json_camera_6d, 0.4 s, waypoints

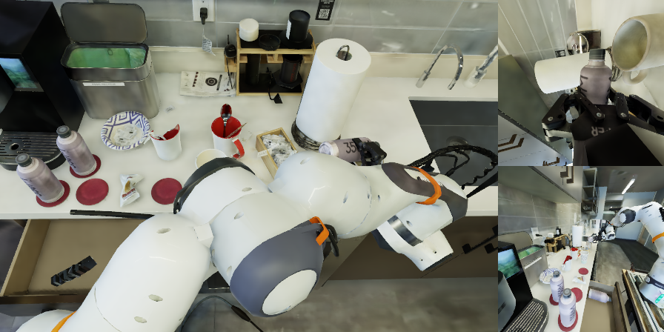R 277 -43 890, -32 -70 64, -17 71 69, 64. Camera 1047, 5 -56 -82
{"arm": {"position": [0.277, -0.043, 0.890], "rotation": [0.934, -0.111, 0.339, -0.165, 0.708, 0.687], "gripper": 0.064}}

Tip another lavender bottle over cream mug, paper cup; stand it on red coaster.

{"arm": {"position": [0.277, -0.044, 0.889], "rotation": [0.943, -0.125, 0.309, -0.135, 0.706, 0.696], "gripper": 0.024}}
